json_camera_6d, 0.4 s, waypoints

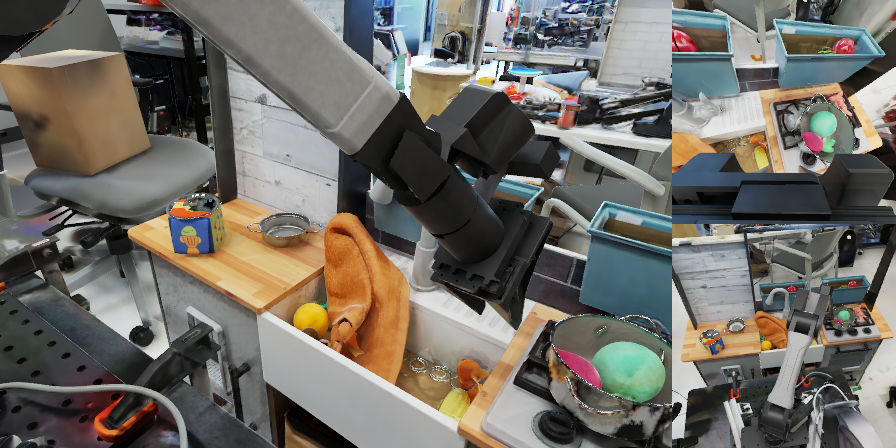R 173 97 487, 64 52 57, 57 19 -80, 43. Camera 599, 0 -88 -47
{"arm": {"position": [0.173, 0.097, 0.487], "rotation": [0.521, -0.836, 0.173, 0.567, 0.188, -0.802], "gripper": 0.043}}

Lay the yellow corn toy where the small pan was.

{"arm": {"position": [0.140, 0.143, 0.542], "rotation": [0.357, -0.772, 0.525, 0.784, -0.058, -0.618], "gripper": 0.045}}
